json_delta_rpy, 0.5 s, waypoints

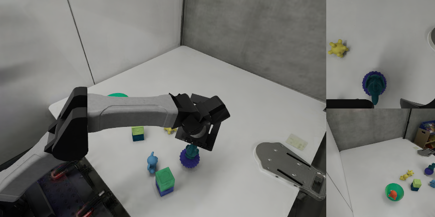R 524 -232 193, 57 17 -80, 31 -95 2, 74. Camera 172 -414 721, 52 51 -69, 70 -71 0

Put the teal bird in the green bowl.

{"arm": {"position": {"x": 3.7, "y": 13.5, "z": -59.9}, "rotation": {"roll": 2.1, "pitch": 1.7, "yaw": 2.0}}}
